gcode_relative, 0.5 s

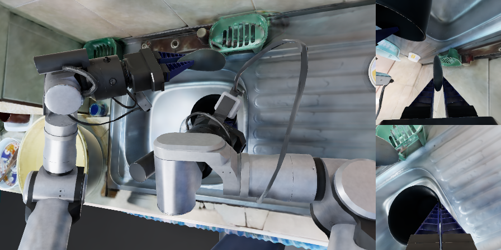R 365 -27 49, 42 -10 -90, -47 -87 -12, 4. L 506 60 146, 29 -69 -66, 74 60 -31, 21. Camera 306 -202 696, 8 42 -90, 4 -91 -42

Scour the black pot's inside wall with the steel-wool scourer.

T1 G91 G1 X-13.3 Y-3.6 Z21.0 A1.3 B5.3 C-15.7 S0.0
T2 G91 G1 X48.0 Y-31.5 Z-1.5 A-12.4 B2.7 C10.2 S0.0
